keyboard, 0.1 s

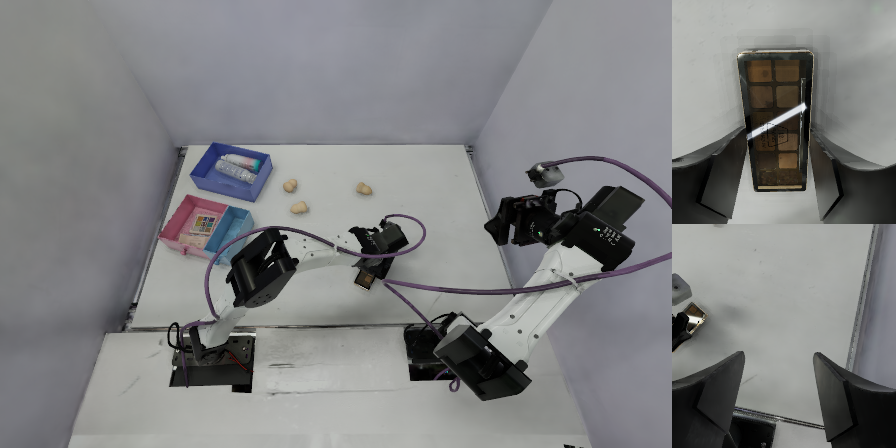R 383 556 346, -18 57 80, 97 -1 22, 61. L 121 838 352, 23 90 37, 87 -2 -49, 52. Camera 855, 1 86 52, 100 -2 0

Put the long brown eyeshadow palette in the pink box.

L> a3 r14 x40
